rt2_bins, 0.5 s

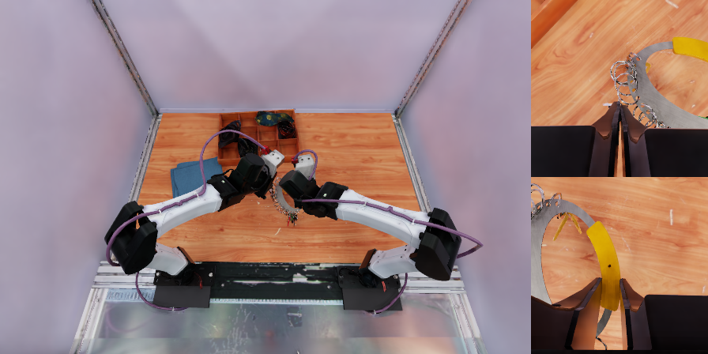R 237 -85 142, 70 7 -71, 17 -98 8, 18. L 276 20 144, 56 -57 -60, -70 -72 3, 3. Camera -167 19 944, 51 2 -86, 1 -100 -1

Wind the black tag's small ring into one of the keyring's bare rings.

0 129 127 128 128 128 127 255 130 126 131 128 128 129 255
